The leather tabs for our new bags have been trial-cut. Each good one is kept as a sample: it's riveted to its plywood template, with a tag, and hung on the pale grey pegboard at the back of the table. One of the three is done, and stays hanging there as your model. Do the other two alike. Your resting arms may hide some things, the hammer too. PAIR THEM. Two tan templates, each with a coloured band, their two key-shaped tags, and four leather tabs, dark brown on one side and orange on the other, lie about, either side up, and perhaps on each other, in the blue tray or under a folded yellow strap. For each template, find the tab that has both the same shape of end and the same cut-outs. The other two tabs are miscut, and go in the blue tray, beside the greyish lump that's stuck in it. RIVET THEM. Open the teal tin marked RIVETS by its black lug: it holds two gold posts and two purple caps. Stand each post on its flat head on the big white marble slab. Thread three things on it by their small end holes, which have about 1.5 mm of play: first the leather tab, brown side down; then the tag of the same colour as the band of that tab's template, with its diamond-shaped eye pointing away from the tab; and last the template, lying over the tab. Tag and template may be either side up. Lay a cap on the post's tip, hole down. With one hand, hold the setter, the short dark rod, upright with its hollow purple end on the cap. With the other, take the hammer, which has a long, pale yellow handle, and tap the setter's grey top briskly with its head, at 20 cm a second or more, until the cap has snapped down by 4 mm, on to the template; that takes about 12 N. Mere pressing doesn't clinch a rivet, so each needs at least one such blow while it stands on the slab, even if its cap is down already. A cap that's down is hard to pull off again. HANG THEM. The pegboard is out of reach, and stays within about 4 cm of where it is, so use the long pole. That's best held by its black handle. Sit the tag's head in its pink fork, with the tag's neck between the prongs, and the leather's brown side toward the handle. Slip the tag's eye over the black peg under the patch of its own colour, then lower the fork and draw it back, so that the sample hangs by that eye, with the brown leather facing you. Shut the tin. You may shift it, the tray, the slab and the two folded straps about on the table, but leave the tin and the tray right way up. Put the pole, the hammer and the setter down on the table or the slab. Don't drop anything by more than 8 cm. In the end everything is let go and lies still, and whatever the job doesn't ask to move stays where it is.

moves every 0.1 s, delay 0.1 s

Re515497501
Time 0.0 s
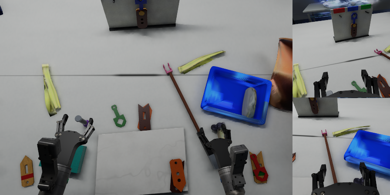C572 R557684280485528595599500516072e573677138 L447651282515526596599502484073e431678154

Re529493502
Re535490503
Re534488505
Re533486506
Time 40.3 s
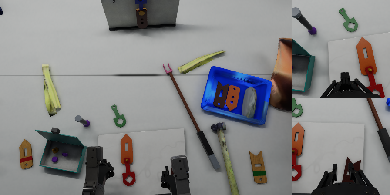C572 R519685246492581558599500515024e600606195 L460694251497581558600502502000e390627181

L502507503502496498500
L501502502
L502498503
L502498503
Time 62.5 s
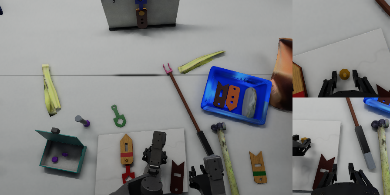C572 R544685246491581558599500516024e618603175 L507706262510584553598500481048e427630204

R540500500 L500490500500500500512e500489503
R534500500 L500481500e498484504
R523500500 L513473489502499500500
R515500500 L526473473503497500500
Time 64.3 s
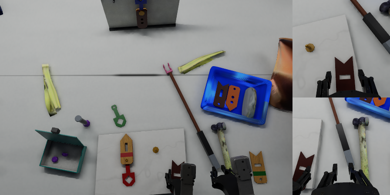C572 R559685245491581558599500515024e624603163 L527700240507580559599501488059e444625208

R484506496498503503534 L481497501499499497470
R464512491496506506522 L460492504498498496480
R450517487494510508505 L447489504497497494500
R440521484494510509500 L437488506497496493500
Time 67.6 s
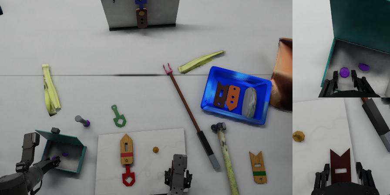C572 R528706242519587546598484489058e588615201 L404710253494594534599500516030e378617164

R499504499e496496502 L500504500
Re497495502
hold
hold
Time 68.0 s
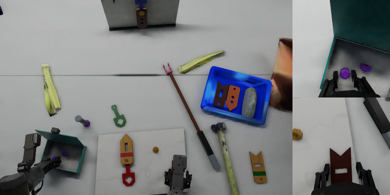C572 R528707241519587546598484489058e587615202 L404711253494594534599500516030e378617165

hold
R499501501501500503500 L500500501500500500471
R499502501501500505500 L500500501500500500471
R501504500502500507500 L501500500500500500479
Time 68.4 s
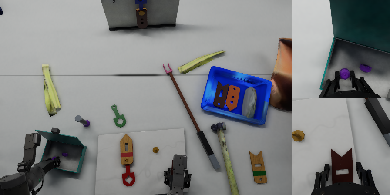C572 R528707242516587547599488489058e589615201 L404711253494594534599500516023e378617165

R500506499502500510500 L500500500500500500479
R501506497501501508500 L500500500500500500479
R502504497501501505500
R500503497
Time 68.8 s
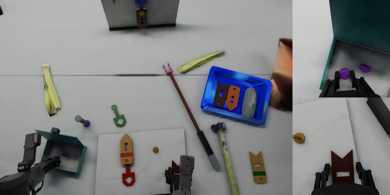C572 R527708243506586550599499488058e594616198 L404711253494594534599500516023e378617165

R501502497
R500502497
R500502497
R500502497
R500502498
R500502498
R500502498
R500501498499500500460 L500490500
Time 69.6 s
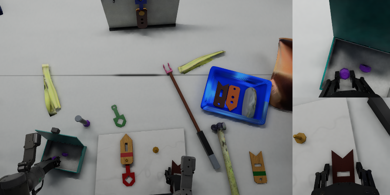C572 R528708243506586550599500488058e595616198 L404711253494594534599500516023e378617164

R500500498499500500460 L500480500
R499498498499499500460 L513465500501506500490
R499498499499499500460 L527457498501511500490
R499498500500500500460 L548466497501515499490
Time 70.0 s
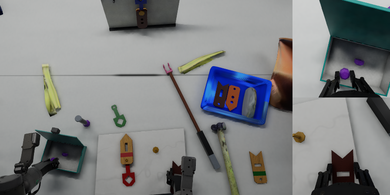C572 R528708242506587549599499489047e595616197 L410700251497594533600501508023e378615164

R499498501 L561478495501518499490
L570488493501517499490
L570492495501515500490
L571496496500513500490e518515531
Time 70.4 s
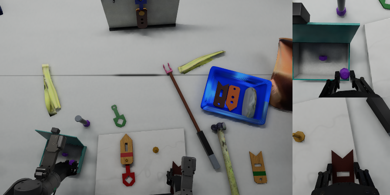C572 R528708242506587549599499488047e595616197 L436694249505594534599501485023e381616171

L570498496500511500490e523518534
L571500494500511499490
L570501495500511499490
L559502496500508499490
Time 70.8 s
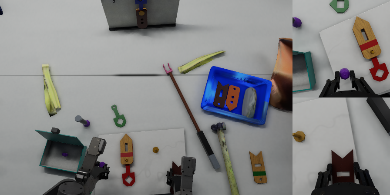C572 R528708242506587549599499488047e595616197 L464694247510594533595501470023e391621184

L548503497500506500490
L525505498500504500490
L508507499
L499506500
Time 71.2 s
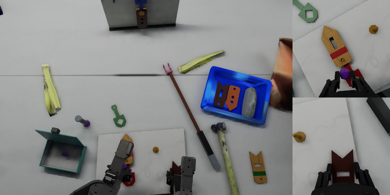C572 R528708242506587549599499488047e595616197 L476696246512594533593500464023e399623191

L499502500
hold
hold
L503501508
L506503515
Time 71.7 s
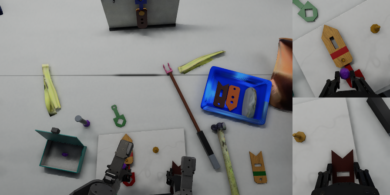C572 R528708242506587549599499488047e595616197 L477697247512594532593500464023e399624192

L505507515
L504511511
L501512504
L500511500
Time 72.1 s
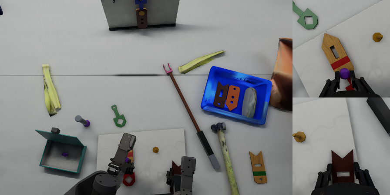C572 R528708242506587549599499488047e595616197 L478700252512594533593500464023e402625194

L500508500
L501505500
L500502500
hold
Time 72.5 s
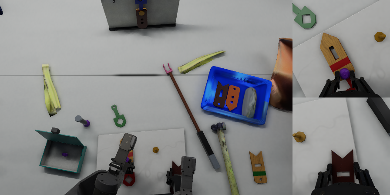C572 R528708242506587549599499488047e595616197 L478702252512594532593500464023e403626194

hold
hold
R500490500 L500501500500499500540
R500480500 L500501500500499500540
R490465512505495515490 L500500499500500500534
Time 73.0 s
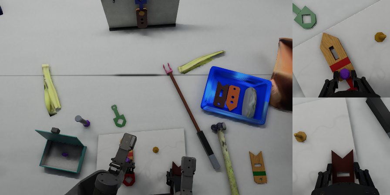C572 R528704242506587549599499488047e599614194 L478702252512594533594500465048e403626194

R481455522510490530490 L500500500500500500514
R484453527513489537490 L500491500
R482457527514488541490e544511449 L500482500
R484463526513488542490e528519460 L504470503504500483500
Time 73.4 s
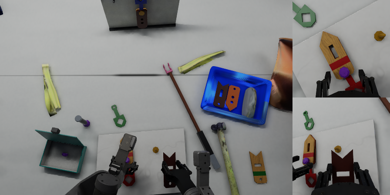C572 R516683252452564560585551513047e612613182 L478700251512594532593500465062e399626190

R487467527512488542490 L508465505506500467500
R485465528513488543490 L502469503506499460500
R484463530514487544490 L504472502506499457500
R484468527512488539490 L502475501506499457500
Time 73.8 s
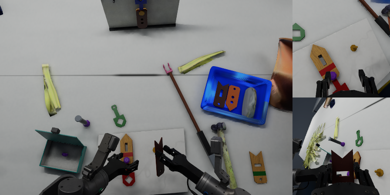C572 R508666262417512555538584538047e614623178 L484685253561569539579453461062e387626177

R486473525510490534490e463544523 L501476501506499457500
R491488518506495520490e471534514 L500479501506499458500e495521476
R495496511503498511490 L501481502506499458500e505531488
R499499505501499505490 L503480503505499458500
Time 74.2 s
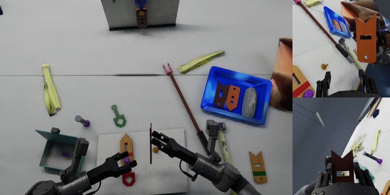C572 R503657270414476545502586551047e604634184 L486673253589513543535419453062e383633166

R500502502 L505479503505500458500
R502503500 L512486507503500474500
R501502500 L518494510500499490500
R501502500e500508495 L513491509501499496500
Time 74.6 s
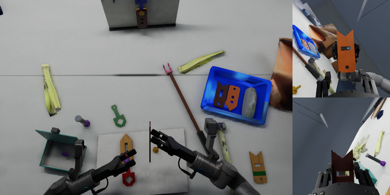C572 R503657270414475545501586551047e602636185 L491666255587476543501413450062e390645168

R501502500e500508494 L508495505
R502502501 L503497504
L501497502
L500498502
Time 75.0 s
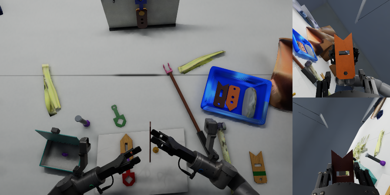C572 R503658270414475545501586550047e602637184 L493666256587475543500414450062e392646170

L500498502
L500498502
L500498501
hold
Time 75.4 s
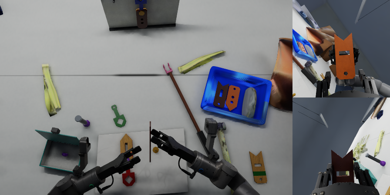C572 R503658270414475545501586550047e602637184 L493665256587475543500414449062e392646170

hold
hold
L506496503
L512493506
L517491508
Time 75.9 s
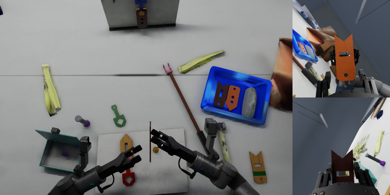C572 R503658270414475545501586550047e602638184 L495664258587475543500414449062e393647171

L517492508
L513494507
L508496505
L503499502
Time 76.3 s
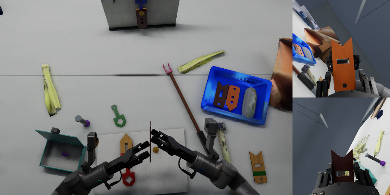C572 R503658270414475545501586550047e602638184 L500662260587475543500414449062e395648173

hold
hold
hold
L500500501500500501460
L500500501500500501460
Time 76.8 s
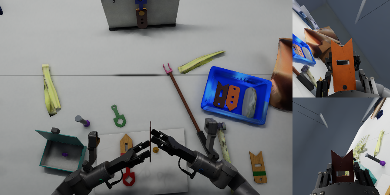C572 R503658270414475545501586550047e602638184 L501662260587475543500414449050e396648174

L500500500500500500460
L500500499500500500460
L500500499500500500460
L500500499500500500460
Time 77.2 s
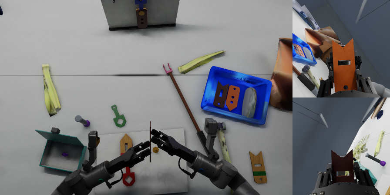C572 R503658270414475545501586551047e602638184 L501662261587475543501414449048e396648174

hold
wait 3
R501501500500500500514
R501501500500500500512
R501501500500500500510
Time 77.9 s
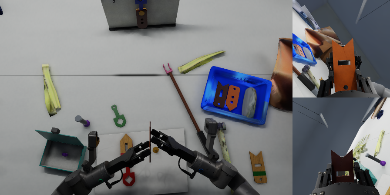C572 R503658270414475545501586550057e602638184 L501662260587475543500414449048e396647174

hold
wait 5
R507502496 L492503497500500501490
R515504491 L484506493499500502490
R534510483497505494500 L485519496496497519490
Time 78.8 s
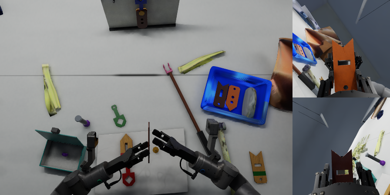C572 R506659269414475545501586551058e606635180 L497663259587477544502414450048e393645172

R547513476495509489500 L491530501494494534490
R556514474493511484500 L493525503494493539490
R555515473492511482500 L496525503493493541490
R557515476494510480500 L497522503494494542490
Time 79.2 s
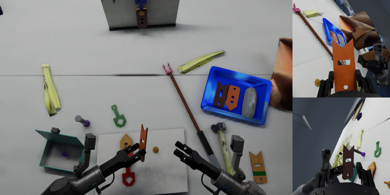C572 R528666259419499559527588539058e620626165 L493679261578533553556425464048e388637173

R556517478494509479500 L498521504494494541490e517499527
R557519480494508477500 L501521504494494540490e532506538
R557520482494507476500 L501522505494494540490
R558521484495507476500 L502519505494495535490
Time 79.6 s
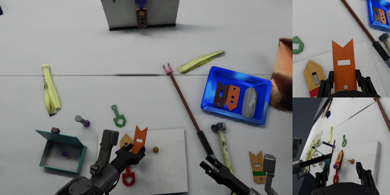C572 R551676250432531566560576526058e628613147 L489691263536576554593470479047e398635184

R557522485495507475500 L503517505495496529490
R556524486495507475500 L501512504497497519490
R556523487497507475500 L502508502498499511490
R556523487497506474500 L500504502499500505490
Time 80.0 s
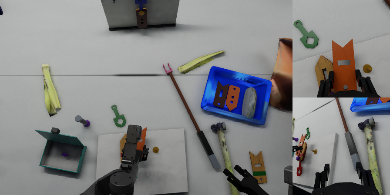C572 R576687244456558569586549514058e630605136 L489697264509586550599499485047e412635196

R556525486496506474500 L502500501
R555526487496506474500 Le500487505
R554527487496506474500 Le499484506
R541525489497505480500 L498498502
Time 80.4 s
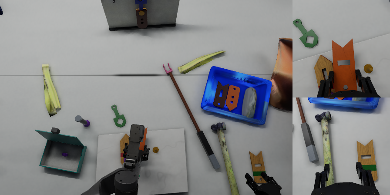C572 R600697238489573568599512503058e630603132 L489697264508587550599500484047e413633198

R529523491498503486500
R514516496499501493500
R504510498 Le500487504
R501504501 Le500488504
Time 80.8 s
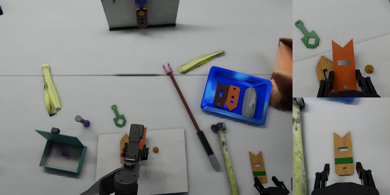C572 R607704236500575566600500501058e630604133 L489697264508587549599499484047e413631199

L499499501
hold
hold
hold
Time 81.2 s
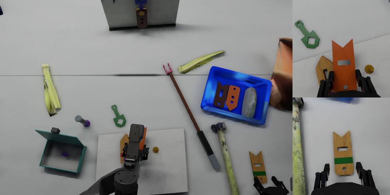C572 R607705236500575566600499501058e630604134 L489697264508586550599500484047e413629199

hold
hold
hold
hold
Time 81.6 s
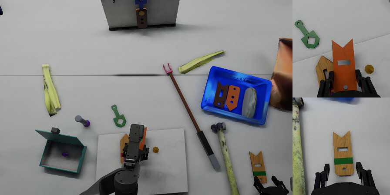C572 R607705236500575566600499501058e630605135 L489697264508586550599500484047e415629200

R501505506 L511500503
R502512512501499500500 L522500505
R501517512 L534500506
R502519509499499500500 L539501508
R501514505 L535505507
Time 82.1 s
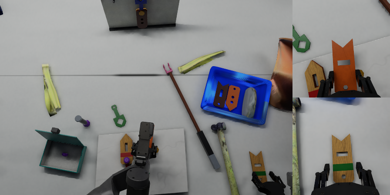C572 R608710241499574567600500502058e630608139 L501697267508586550599500484047e423630203

R501509502 L526508505501500500490
R500504500 L513509503
L505509500e506496503
L500505500e502494502
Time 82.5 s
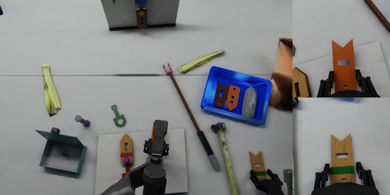C572 R608712241499574567600499502058e630609141 L508700268509586550599499484047e430631205

hold
hold
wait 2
L501503499
L501506499
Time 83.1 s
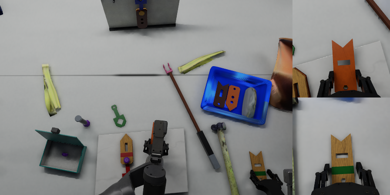C572 R608712241499574567600499502058e630609141 L508701268508586551599500484047e431630205

L500508499
L500508499
L500507500
L500507500
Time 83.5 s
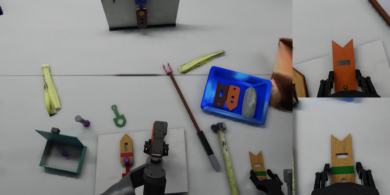C572 R608712241499574567600499502058e630609141 L508703268508586551599500484047e431630205

L500508500e503498501
L500508499e503497502
L499506501
L500506501
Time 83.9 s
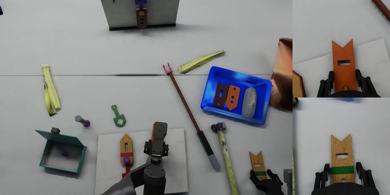C572 R608712241499574567600499502058e630609141 L508706268508586550599500484047e431630205

L500506500
L500505499
L500502500
hold
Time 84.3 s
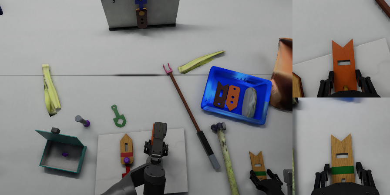C572 R608712241499574567600499502058e630609141 L508707268508586550599500484047e432631205

hold
R500501499500500500460 L500501500500500500514
R500501499500500500460 L500501500500500500513
R499501499500499500460 L500501500500500500511
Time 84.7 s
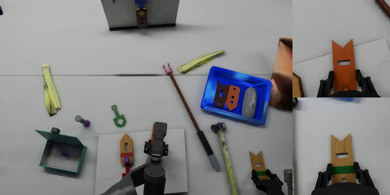C572 R608712241499574567600499502047e630609141 L508708268508586550599500484057e432631205

R499501499500499500460
R500501499500500500460
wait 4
L500490500
L500481500
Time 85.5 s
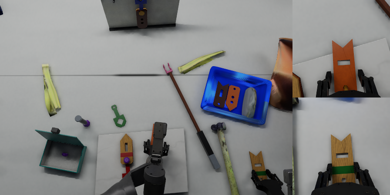C572 R608712241499574567600499503047e630609141 L508707268508586550599500484059e431630205

L480480513502491500500
L459486525503483501500
L447494531504478501500
L444498533504476501500
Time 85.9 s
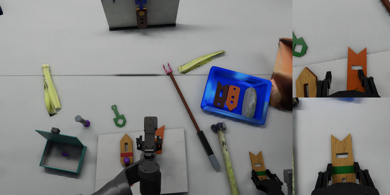C572 R608712241499574567600499503047e630609141 L495701276497584554600501504059e429629205

L442501533504475501500
L443502533504475501500
L454505525503481501500
L466507518502486500500
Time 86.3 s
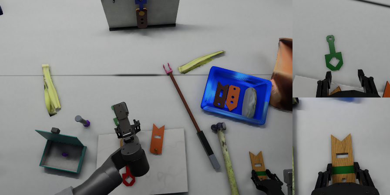C572 R608712241499574567600499503047e630609141 L473702289478581555593501536059e428630205

L484508509501493500500
L495507503
L501504500
L499502499
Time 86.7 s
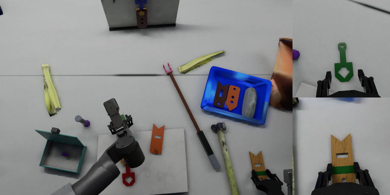C572 R608712241499574567600499503047e630609141 L469705291475580554591501542059e429631204

hold
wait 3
L498507504
L496513508
L496517506
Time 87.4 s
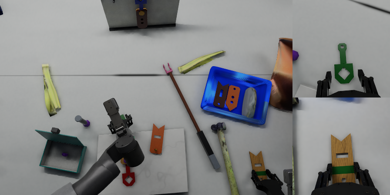C572 R608712241499574567600499503047e630609141 L468707293475580554591500542059e430632204

L497518504
L499514501
L500509500
L501503500
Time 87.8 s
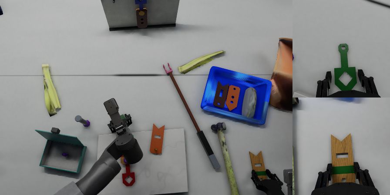C572 R608712241499574567600499503047e630609141 L467712294474580554591501542059e432634204

hold
hold
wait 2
L501501499499500500460
L501501499499500500460
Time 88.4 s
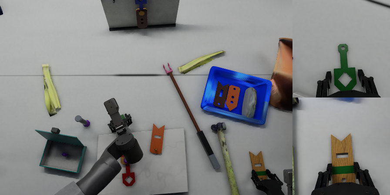C572 R608712241499574567600499503047e630609141 L468712294474580554591501542047e432634204

L500501499499500500460
L499501499500500499460
L499501499500500499460
hold
